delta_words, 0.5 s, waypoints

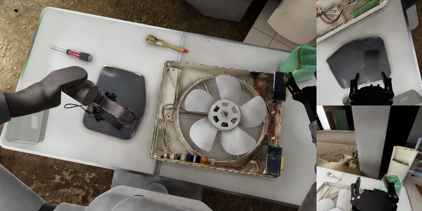R 405 705 233, -7 26 96, 100 1 7, 70. L -181 930 183, 9 99 -5, -52 0 -85, 70. Camera 1019, 0 98 21, 100 0 0

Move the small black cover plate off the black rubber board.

L right 4 down 1 near 10 cw 1 close 1
